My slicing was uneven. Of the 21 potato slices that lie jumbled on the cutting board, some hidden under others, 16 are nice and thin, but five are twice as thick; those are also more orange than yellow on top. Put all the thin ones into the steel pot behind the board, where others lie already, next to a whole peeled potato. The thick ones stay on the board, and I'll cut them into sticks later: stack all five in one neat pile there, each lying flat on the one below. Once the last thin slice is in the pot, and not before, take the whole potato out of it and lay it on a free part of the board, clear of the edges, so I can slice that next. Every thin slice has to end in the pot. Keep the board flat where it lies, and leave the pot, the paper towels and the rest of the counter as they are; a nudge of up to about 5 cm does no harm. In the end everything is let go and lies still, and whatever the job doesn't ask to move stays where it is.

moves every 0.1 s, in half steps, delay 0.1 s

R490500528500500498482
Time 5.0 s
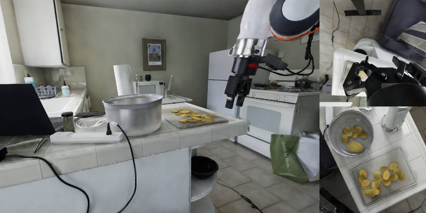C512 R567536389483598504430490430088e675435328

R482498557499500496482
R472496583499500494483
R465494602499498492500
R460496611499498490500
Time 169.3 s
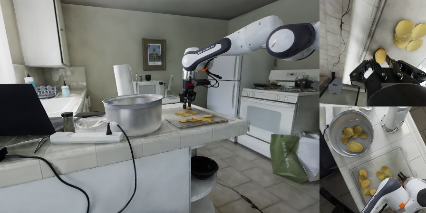C512 R544559501492600503425496434043e620481402

hold
hold
hold
hold
R502498500500500500514
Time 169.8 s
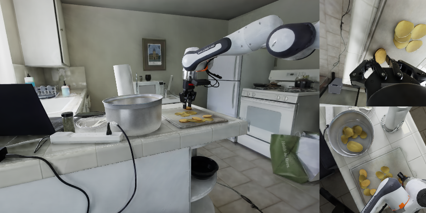C512 R544558500492600503425496434043e620480402

R502500500500500500512
R502500500500500500512
hold
hold
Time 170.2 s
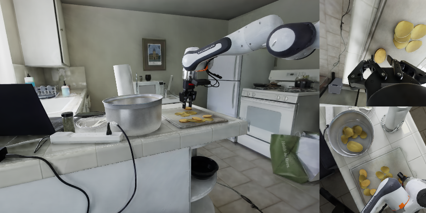C512 R544558500493600503425496434055e620480401

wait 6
R503488495
R507478491
R512470474498516498515
R520468457495530497515
R524474444493544497514
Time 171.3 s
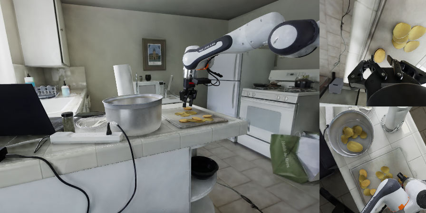C512 R545556499493600503423496436062e621477400

R527480435493552497500
R526486431495554497500
R528492429495556497500
R528496429495556497500
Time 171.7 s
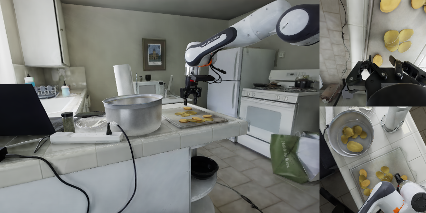C512 R548553491495600502411496455069e623468395

R528498431493556497500
R528498433495556497500
R527496435495558497500
R525496436498558498500
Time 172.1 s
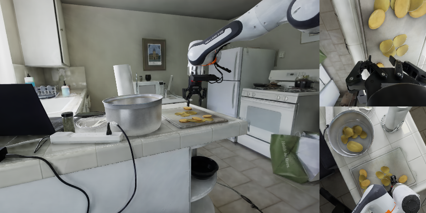C512 R552553482497600500402498480069e625459388

R523496436498558498500
R523494436498556498500
R523494436498556498500
R521494436498556498500
